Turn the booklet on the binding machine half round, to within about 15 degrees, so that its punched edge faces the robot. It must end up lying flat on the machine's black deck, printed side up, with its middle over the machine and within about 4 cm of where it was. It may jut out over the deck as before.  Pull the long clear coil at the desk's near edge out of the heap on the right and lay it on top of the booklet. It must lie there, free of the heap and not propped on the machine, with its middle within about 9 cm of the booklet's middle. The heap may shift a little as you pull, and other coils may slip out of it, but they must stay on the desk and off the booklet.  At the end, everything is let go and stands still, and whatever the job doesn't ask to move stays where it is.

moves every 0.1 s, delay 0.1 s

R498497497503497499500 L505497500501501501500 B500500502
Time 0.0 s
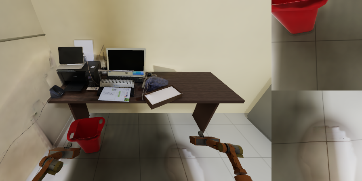C534 R616702387504573568600498495084e615653253 L387715373502576565600500497083e381654241 E500536

R494492496506494498500 L510495499502503503500
R490486490510489496500 L521488498504506507500
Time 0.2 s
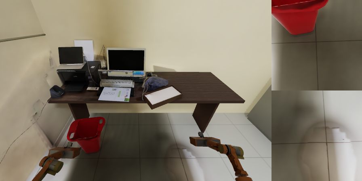C534 R616702386503571570600498498084e616653251 L388714373502575566600502496083e381654240 E500536

R486479485515484494500 L533483497506509509500e503499489
R484478480517482493495 L541480496507512511500e501498488
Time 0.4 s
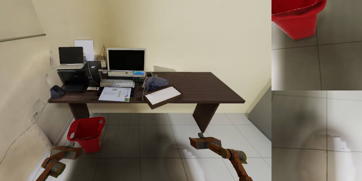C534 R612697383497562578599492511084e623652242 L397709373502571570599510488083e383654238 E500536

R483477478518482492495 L543477496508513513500
R483477478519481492495 L545475497508513513495
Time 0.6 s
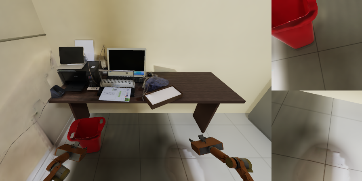C534 R608691379489551585596483522080e634649235 L405704372501566575595522479083e384653235 E500536

R483477478519481492500 L545476496508513513495e502499495
R485477478518481492500 L544476497508513513500e495498498
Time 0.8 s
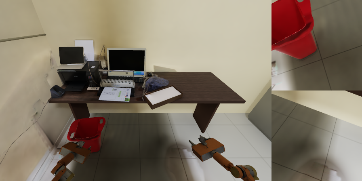C534 R605687376482542589592476530078e644646231 L413699372503563578592529473080e385653234 E500536

R483476478518481492500 L544476497508513513500
R483477478518481492494 L544475497509513513500
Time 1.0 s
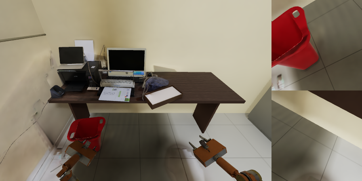C534 R601681370468528590583463541078e661637232 L425692371505556583583543465079e385653234 E500536

R484476479518481492494 L543475497509513513500e494500508
R483477478518480492495 L544475497508513513494e490500515
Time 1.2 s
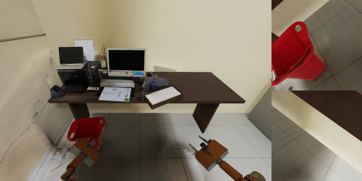C534 R597677366459521589577455545074e669631235 L433688370508552585577551461079e386653234 E500536

R484476479519480492500 L544476497508513514494
R484476479519481492500 L543474499509513513500
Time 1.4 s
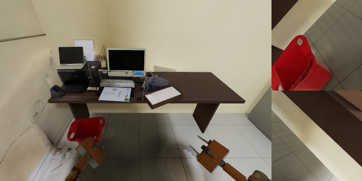C534 R592670360444509582564441549071e678624241 L444682369513546588564564457075e384653237 E500536

R483476478518481492500 L544474499509513513500e496501522
R483476478518481492494 L544474499509512513500e495501528
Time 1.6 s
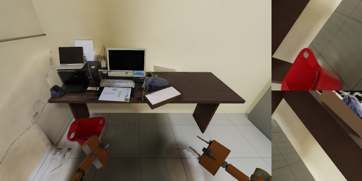C534 R588665356433502574552430549071e682619246 L456676367518541589553572456074e384653241 E500536

R483476478519481492494 L543473499509513513500
R483477478519481492495 L543473499508513513494
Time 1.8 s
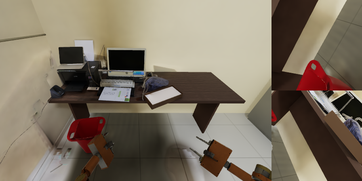C534 R585661352426498567544423546067e685617249 L462671367522538590544579456074e384653246 E500536

R483477478518481493500 L544474499508512513494
R484476478518481493495 L545473499509513513500
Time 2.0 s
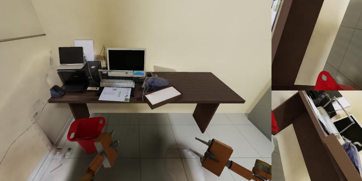C534 R580655347415494552530413539064e687612255 L474664366529533590527587459070e385653252 E500536

R484476478519481492500 L544473499509513513500e504497536
R484477477519480492500 L544473499509513513500e506495539
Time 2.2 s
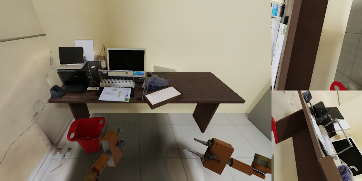C534 R576650342408493538519406529061e689609260 L484659365535530589514592463069e387653259 E500536

R484477477519480492500 L544473499509513513500
R485478479517482493495 L540475499508511511495
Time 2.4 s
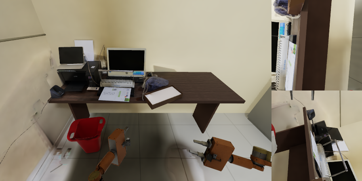C534 R572645337403495522509402517061e690606265 L494653364541528587501595469069e389652267 E500536

R486479480516483494495 L535478500507510510495
R490486486512488495500 L524485501504507506500
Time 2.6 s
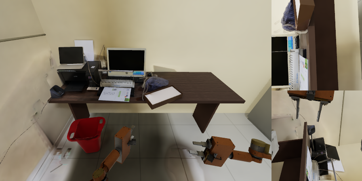C534 R569641332400498509503400506057e691603269 L501649364546526585490596475065e391651273 E500536

R495492492507493497500 L513491501502503503500
R499496496503497499500 L505496500e501497512
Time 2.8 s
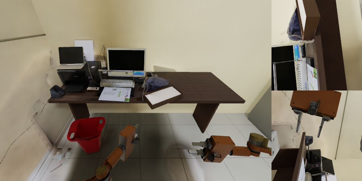C534 R567639331400500503500400500057e691601271 L504647364547526584487597478065e392650276 E500536

L501498501e498497508
L500499502
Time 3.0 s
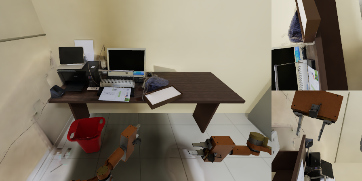C534 R567638331400500503500400500057e691601272 L505646363548526584487597478065e392649277 E500536

hold
hold
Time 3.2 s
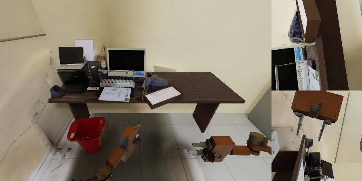C534 R567639331400500503500400500057e691601272 L505646363548526584487597478065e392649278 E500536

B505501503
B510502505
B514503507
B518503508
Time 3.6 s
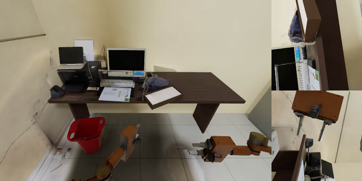C534 R567639332400500502500400500057e691601273 L505646364548526584487597478065e392649279 E500536

B518504509
B519504509
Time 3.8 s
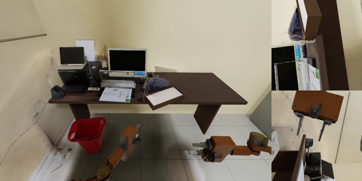C535 R568638329400500501500400500057e692601272 L505646361547526585488597478065e393649274 E500536

B519504509
B519504509
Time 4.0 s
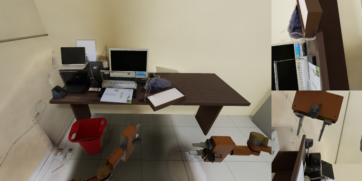C535 R569636330400500499500400500057e694599275 L505644361545526586488597477065e395647271 E500536

B519504509
B519504509
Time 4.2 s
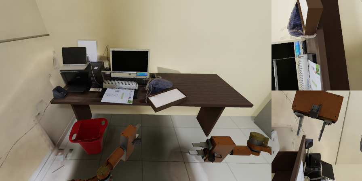C533 R566634330400500502500400500057e690597272 L504642363547526584487597478065e391645277 E500536

B519504509
B519504509
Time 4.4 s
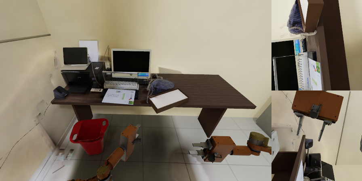C535 R568637327400500501500400500057e693600270 L506645359547526585488597477065e394648272 E500536

B518504509
B518504509
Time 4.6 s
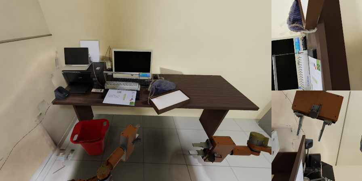C534 R566637329400500502500400500057e690599272 L503645361547526585487597478065e391648274 E500536

B518504509
B519504509
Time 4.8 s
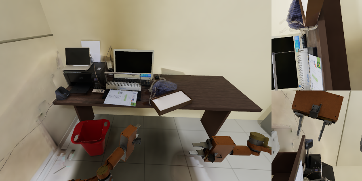C534 R568637327400500503500400500057e691600268 L505645360548526584487597478065e392648274 E500536

B519504509
B519504509
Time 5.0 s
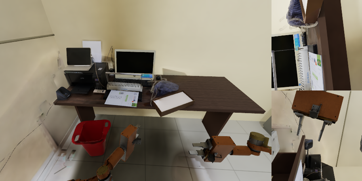C535 R565634329400500503500400500057e689597270 L503642362548526584487597478065e390645276 E500536

B519504509
B519504509
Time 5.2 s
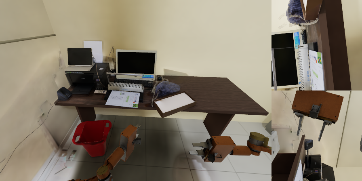C535 R567637326400500502500400500057e691599268 L504644359548526584487597478065e392647273 E500536

B519504509
B519504509
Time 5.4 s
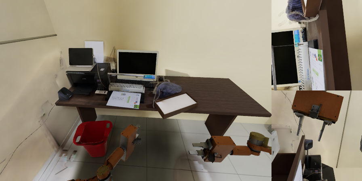C535 R568638326400500502500400500057e692600269 L505646358547526584487597478065e393649272 E500536

B519504509
B519504509
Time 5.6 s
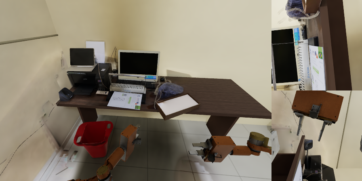C535 R567638328400500502500400500057e691600270 L504646361547526584487597478065e392649275 E500536

B519503509
B519503509
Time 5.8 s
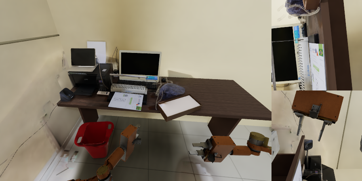C534 R567636327400500503500400500057e690598268 L504644360548526584487597478065e391647275 E500536

B518504509
B518504509
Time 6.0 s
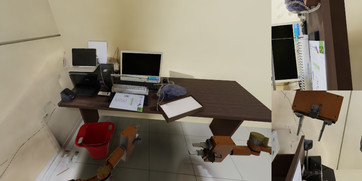C535 R566641324400500502500400500057e690603266 L503648357547526584487597478065e391652271 E500536

B518504509
B519504509
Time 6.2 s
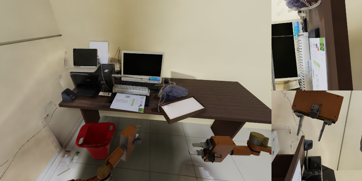C534 R570636329400500502500400500057e694598272 L507644361547526584487597478065e395647275 E500536

B519504509
B519504509
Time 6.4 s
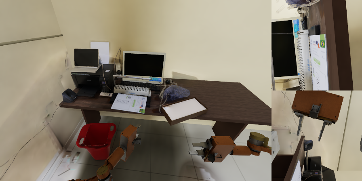C535 R566640324400500502500400500057e690603266 L503648357547526584487597478065e391651270 E500536

B519504509
B519504509
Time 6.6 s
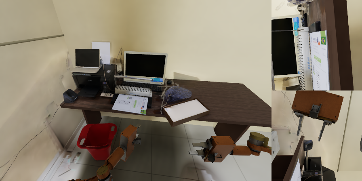C535 R567636327400500502500400500057e691599269 L504644359547526585487597478065e392647272 E500536

B519504509
B519504509
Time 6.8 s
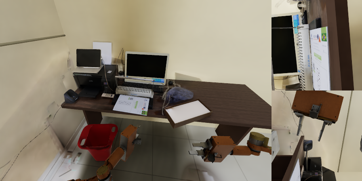C535 R564639329400500501500400500057e689602273 L501647360546526585488597477065e390650272 E500536

B519504509
B519503509
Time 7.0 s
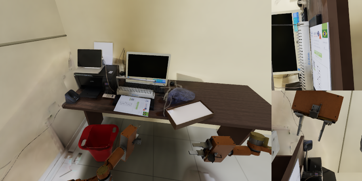C534 R567636330400500503500400500057e691598271 L505643363548526584487597478065e392646277 E500536

B519503509
B519503510
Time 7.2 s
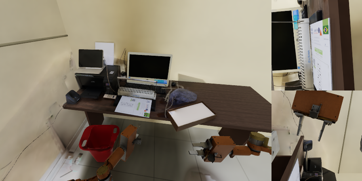C535 R570639326400500502500400500057e695601268 L508646358547526585487597478065e396650271 E500536

B519504509
B519504509
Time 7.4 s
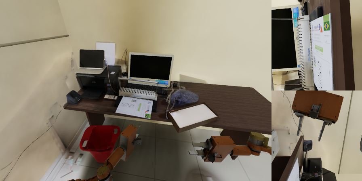C535 R568637326400500502500400500057e692600268 L505645358547526584487597478065e393648272 E500536

B519504509
B518504509
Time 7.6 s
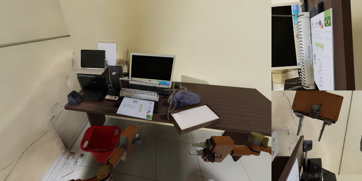C535 R568637326400500502500400500057e692600268 L505645358547526584487597478065e393648272 E500536

B518504509
B518504509
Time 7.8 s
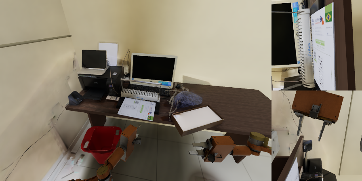C534 R567637327400500501500400500057e692599270 L504644359546526585488597477065e393647271 E500536

B519504509
B519504509
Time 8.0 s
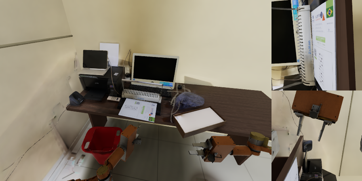C534 R567637329400500503500400500057e691600270 L505645362548526584487597478065e392648276 E500536

B519504509
B519504509
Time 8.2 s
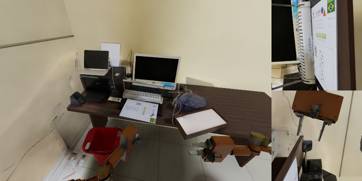C534 R564635325400500502500400500057e688597267 L501643357547526584487597478065e389646271 E500536

B519503509
B519503509
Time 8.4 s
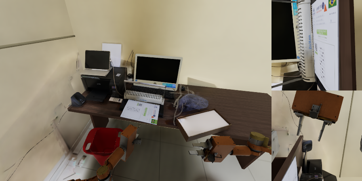C534 R569639324400500502500400500057e692601266 L506646357547526584487597478065e394649271 E500536

B519503509
B519504509
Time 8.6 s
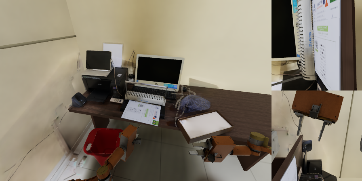C535 R568640326400500503500400500057e691602267 L505647359548526584487597478065e392650274 E500536

B519504509
B519504509
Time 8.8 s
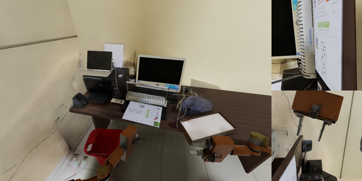C535 R566638328400500503500400500057e690601269 L504646361548526584487597478065e391649275 E500536

B519504509
B514503507
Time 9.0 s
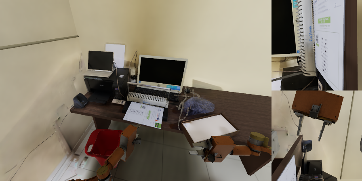C535 R567637327400500503500400500057e690599267 L505645360548526584487597478065e392648275 E500536

B509502504
hold
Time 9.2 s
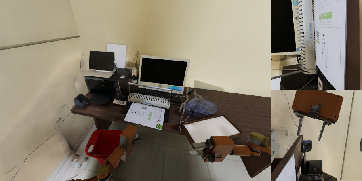C534 R567631331400500503500400500057e691594272 L505639363548526584487597478065e392642278 E500536

hold
hold
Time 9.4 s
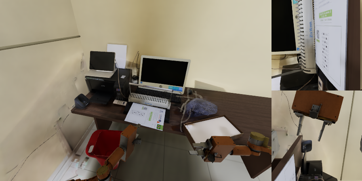C534 R568631330400500503500400500057e691594271 L505639363548526584487597478065e392642277 E500536

hold
L501503503501500499495
L501506506503501498495
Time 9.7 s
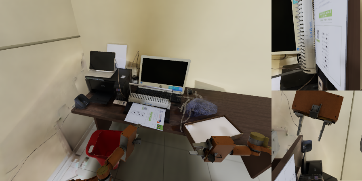C534 R568631330400500503500400500057e691594271 L505640363548525584488597478062e392642277 E500536

L501514514506502497486
L502521522508502496487
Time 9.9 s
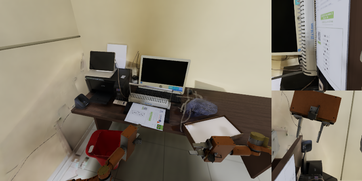C534 R568631330400500503500400500057e691594271 L506641365550522584490598481057e392642278 E500536

L502526525510502495482
L503527526511503495485
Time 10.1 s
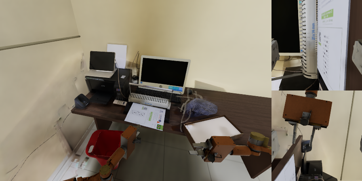C534 R568631330400500503500400500057e691594271 L507648371552512585496599489039e391642279 E500536

L503525525511503496484
L503522523510502496487
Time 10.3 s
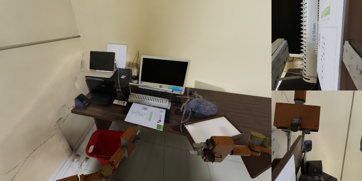C534 R568631330400500503500400500057e691594271 L507654377554503584500600496028e392640283 E500536

L502514516507502498492
L501507509504501499495
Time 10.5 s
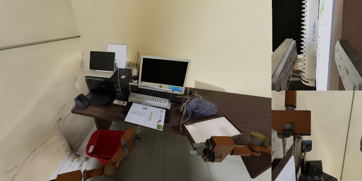C534 R568631330400500503500400500057e691594271 L508658381555498584502600501022e393638288 E500536

L500503505
hold
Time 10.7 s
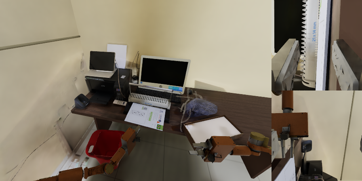C534 R568631330400500503500400500057e691594271 L507659382555496584502600503021e393638289 E500536

hold
hold
